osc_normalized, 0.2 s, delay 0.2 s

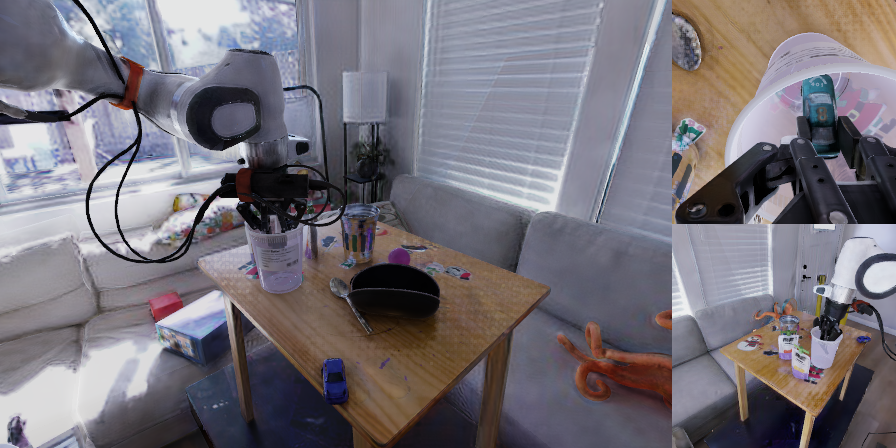R 493 85 101, 13 11 -99, -70 71 -1, 27. Camera 133 -456 400, 64 66 -39, 71 -71 -2

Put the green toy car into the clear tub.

[0.000, 0.000, 0.000, 0.000, 0.000, 0.000, 0.99]
